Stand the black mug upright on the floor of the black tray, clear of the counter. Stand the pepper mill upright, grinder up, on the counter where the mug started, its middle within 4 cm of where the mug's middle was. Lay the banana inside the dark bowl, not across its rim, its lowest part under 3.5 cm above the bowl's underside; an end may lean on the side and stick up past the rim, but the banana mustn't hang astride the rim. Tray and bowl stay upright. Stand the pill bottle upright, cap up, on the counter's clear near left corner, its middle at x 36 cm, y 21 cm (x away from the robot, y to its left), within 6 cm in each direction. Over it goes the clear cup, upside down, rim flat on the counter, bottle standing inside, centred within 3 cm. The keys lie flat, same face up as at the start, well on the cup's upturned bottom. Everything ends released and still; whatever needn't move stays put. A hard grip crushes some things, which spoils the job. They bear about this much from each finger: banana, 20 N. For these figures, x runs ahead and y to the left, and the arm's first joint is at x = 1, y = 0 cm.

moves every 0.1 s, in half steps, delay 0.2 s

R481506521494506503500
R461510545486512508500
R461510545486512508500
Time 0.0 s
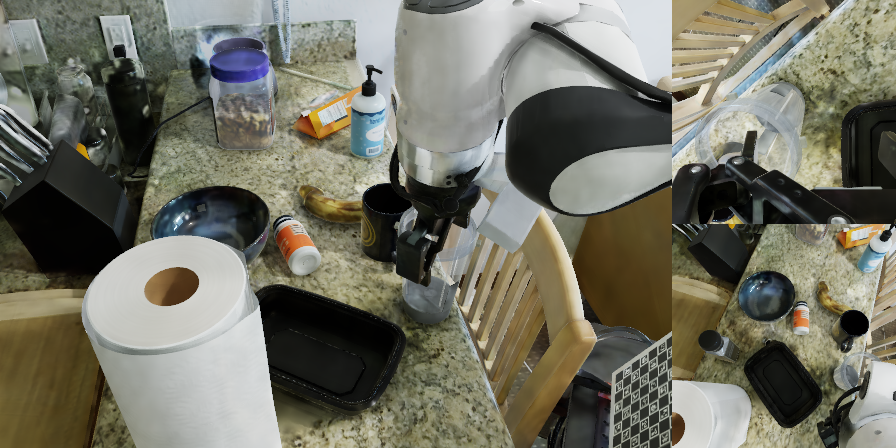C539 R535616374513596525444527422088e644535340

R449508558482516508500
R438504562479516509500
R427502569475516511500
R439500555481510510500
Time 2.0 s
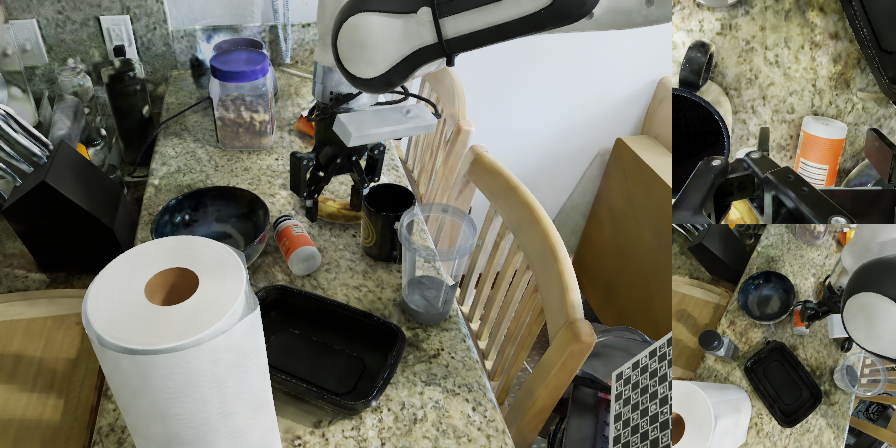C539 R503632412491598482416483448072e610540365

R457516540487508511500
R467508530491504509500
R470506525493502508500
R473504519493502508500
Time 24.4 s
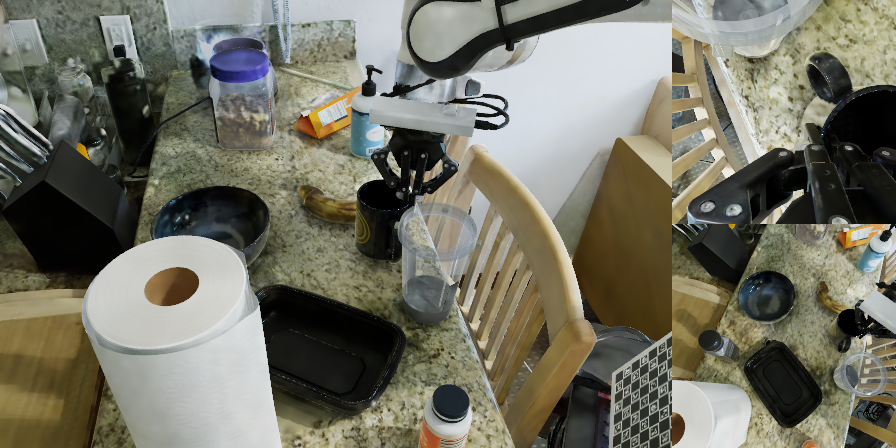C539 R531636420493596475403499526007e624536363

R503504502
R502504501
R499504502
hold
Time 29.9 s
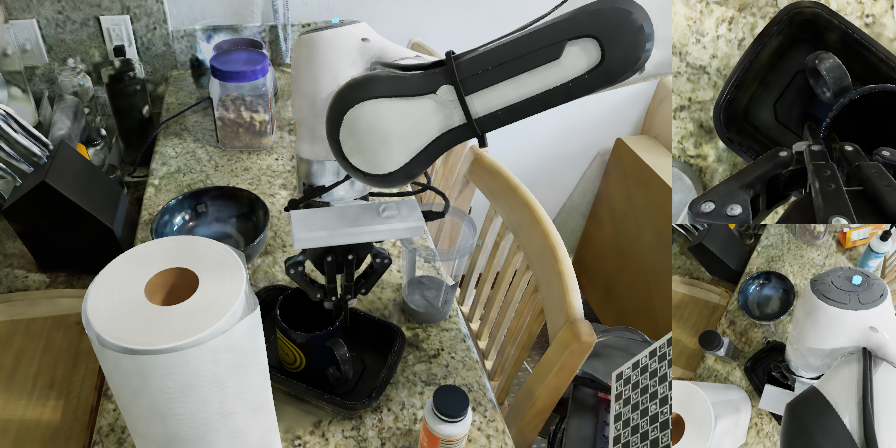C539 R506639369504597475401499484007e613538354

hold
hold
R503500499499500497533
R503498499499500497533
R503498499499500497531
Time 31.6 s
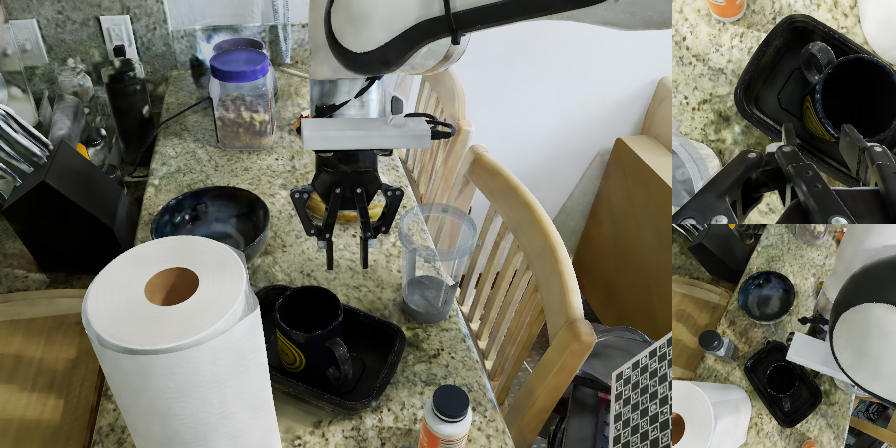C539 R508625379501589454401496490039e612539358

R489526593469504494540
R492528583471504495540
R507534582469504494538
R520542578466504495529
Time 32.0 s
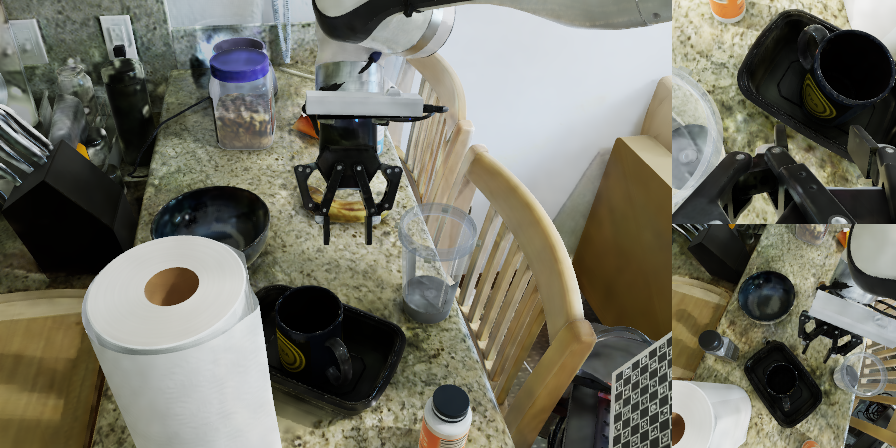C539 R508625390499580440400495494055e602543362

R519538564471502495519
R532544557471502495510
R544548548469502494500
R546546540469502494500
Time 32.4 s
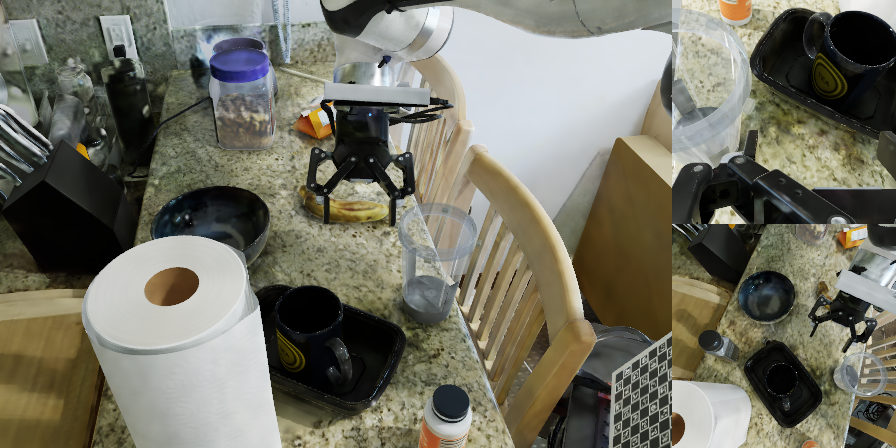C539 R513629400497569427400494499087e595548369

R558548532466504495500
R564550525466504495500
R565550518466504495500
R547540510475504495500
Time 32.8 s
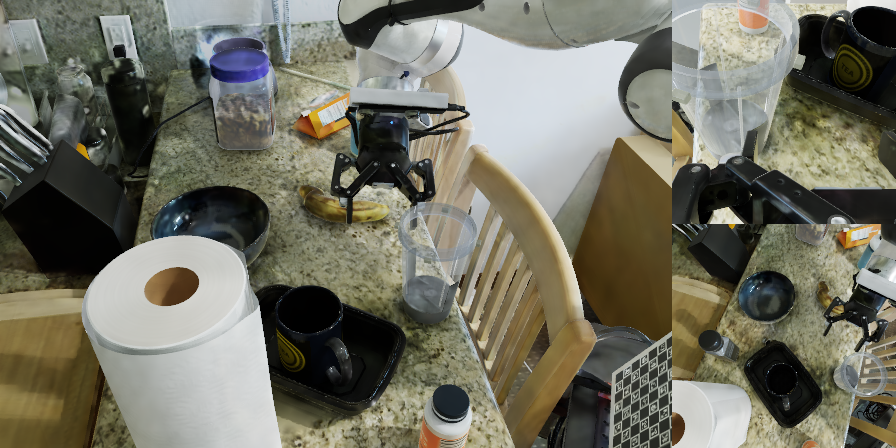C539 R522634405496556418400495502088e592552375

R539536504475504495500
R533530498478502494500
R532528495478502494500
R531528499480502495500
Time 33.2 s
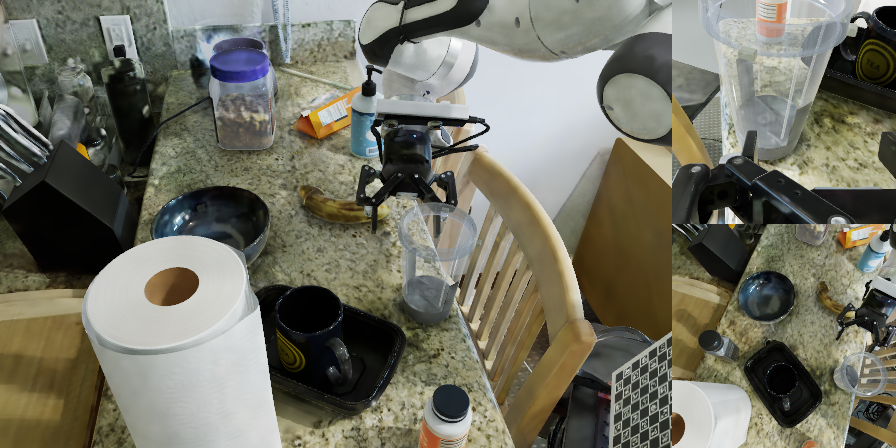C539 R530639406494546411400496505088e591555380

R525526500480504495500
R521522503481502496500
R514518503486502497500
R512518500484502496500
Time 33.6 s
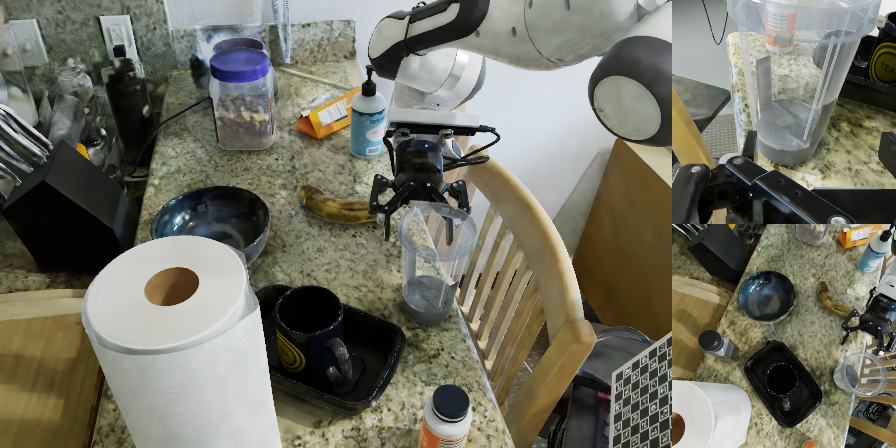C539 R535641405493538408400497506088e591557382

R511518497482502495500
R512520495478504494500
R514522496477504496500
R511520501481502496500
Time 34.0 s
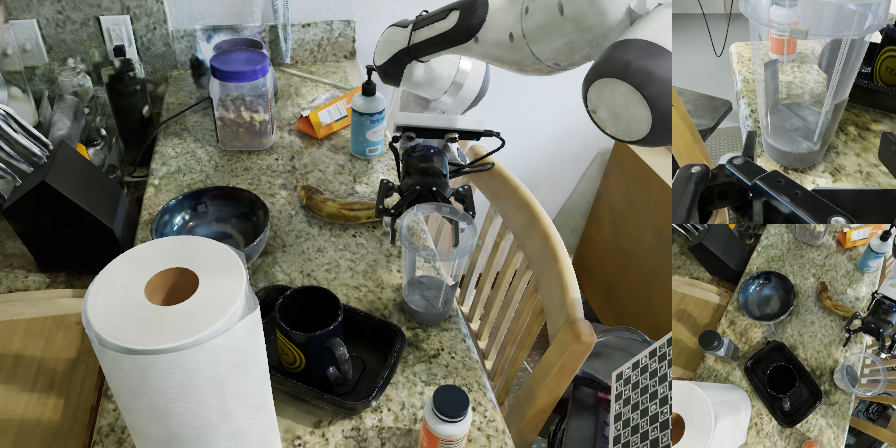C539 R537642405492532406400498508088e590558384

R507518504489502496500
R502514505493500496500
R500510504495500497500
R500508504495500497500
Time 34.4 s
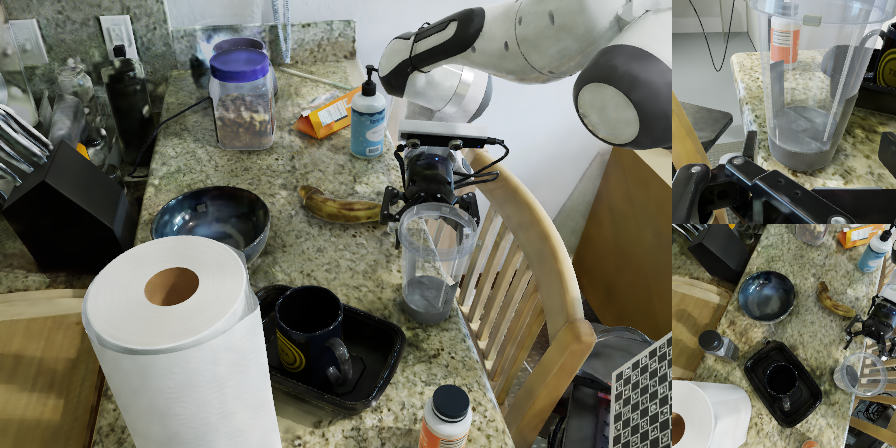C539 R538643404491526404400498509088e589560386

R500508504495500497500
R500508504496500495500
R499508506
R499506506
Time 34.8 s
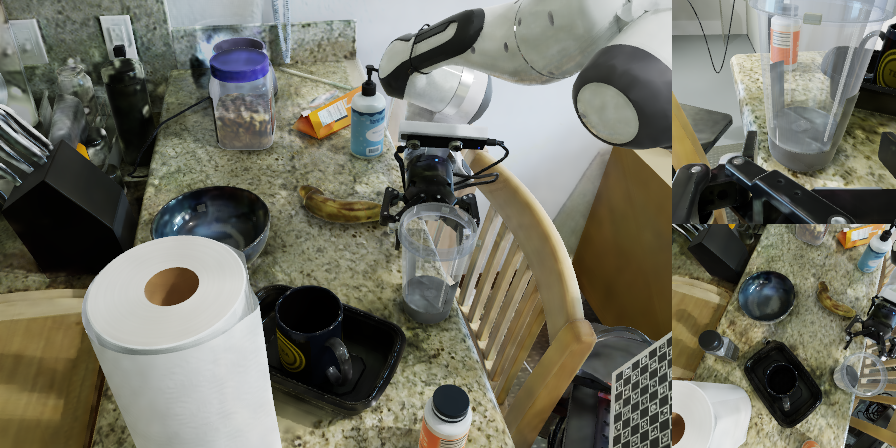C539 R539643404490525404400498509088e589560386

R497502505
R495498504
R496496503
R497496501
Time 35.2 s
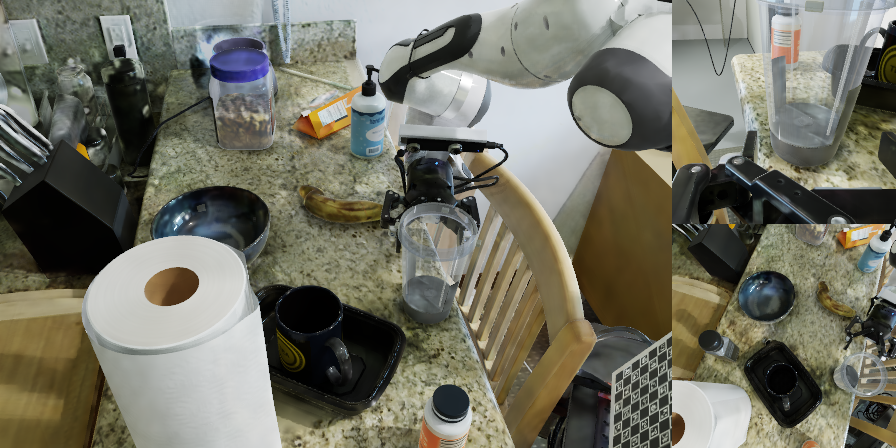C539 R539645404491524403400499509088e589561388

hold
hold
hold
hold
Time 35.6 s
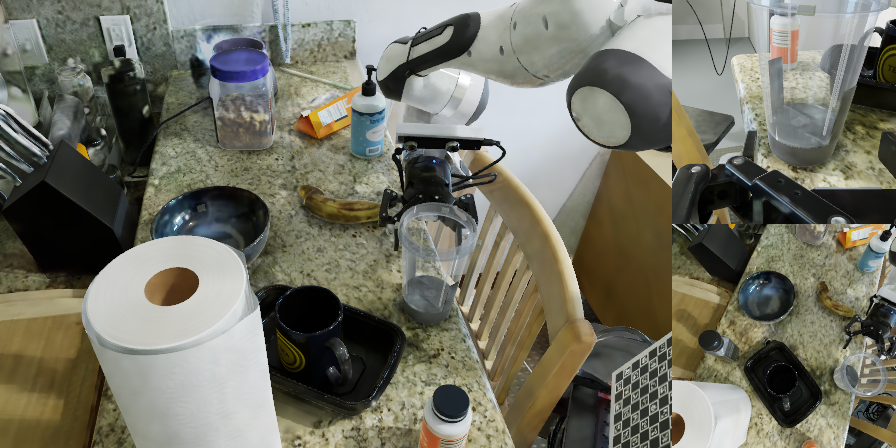C539 R538644405491524403400500509088e589562388

R501506478
R498510458
R497516432
R495522410
R495520410
R498514418504502505500
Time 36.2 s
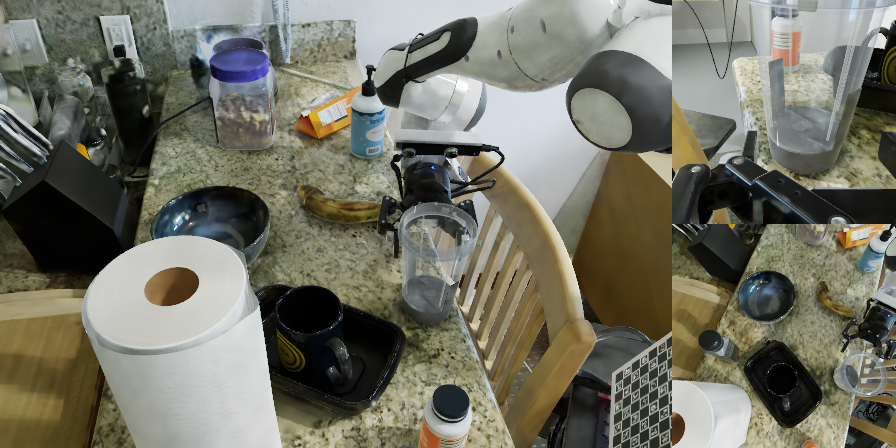C539 R538646401492523403400502508088e588561386

R502506439504504505500
R505502455504504505500
R507500472506506506500
R506498481506506506500
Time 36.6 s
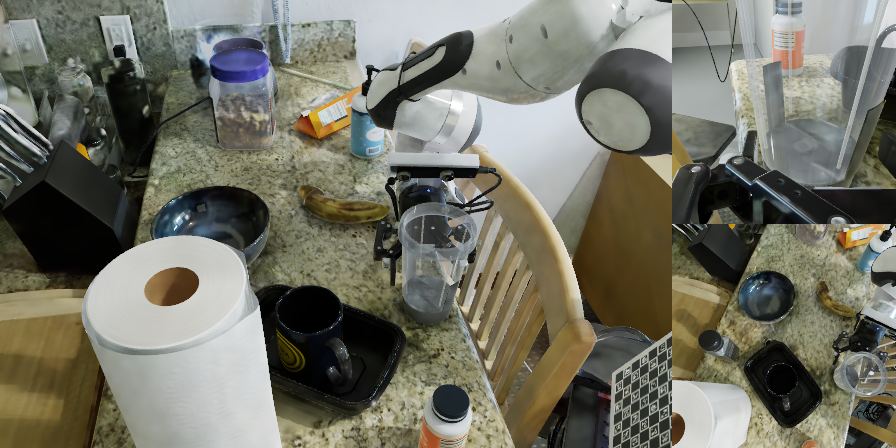C539 R536648391494522403400503507088e588559382

R504498484506506506500
R504498484504504505500
R503500486504504505500
R503502486504504505500
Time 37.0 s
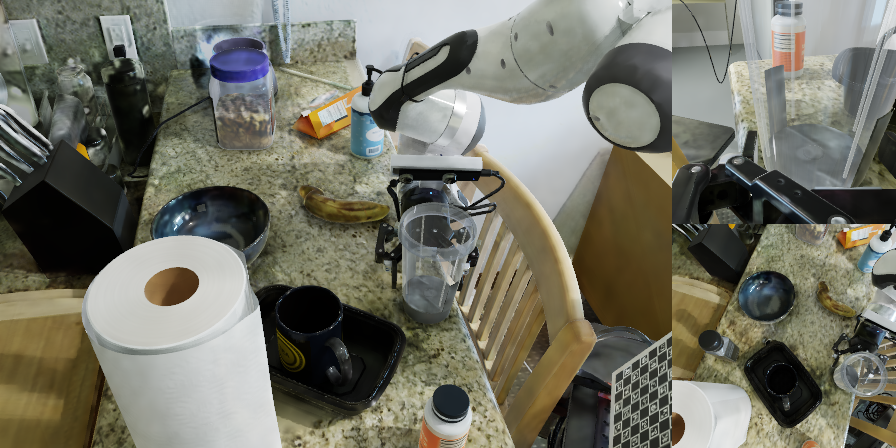C539 R537648390493522403400502508088e589558381

R503500486504502505460
R505500487503502504460
R505500491503500504460
R504500497501500503460
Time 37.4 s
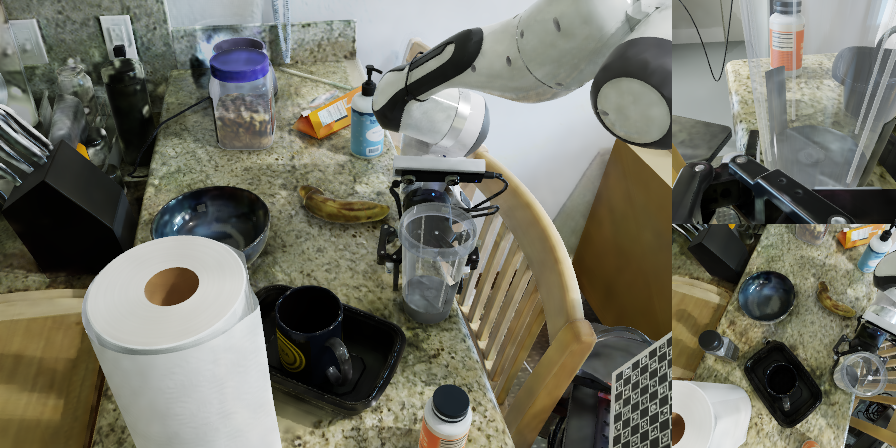C539 R537648388491524403400501509081e590556380

R502494501506498501460
R503488504509498500460
R501480503522498498490
R502472501531498497490
